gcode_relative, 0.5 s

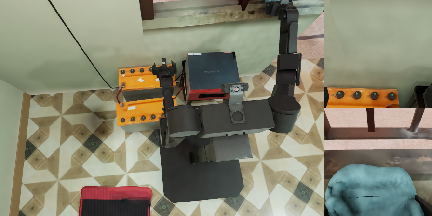R 666 -410 942, 89 -1 -46, 0 -100 1, 72. L 448 233 759, 94 1 -35, 2 -100 3, 99. Camera -165 293 1837, 29 -2 -96, -8 -100 0

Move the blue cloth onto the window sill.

T1 G91 G1 X48.9 Y-0.1 Z-8.0 A0.0 B-0.3 C0.1 S69.2
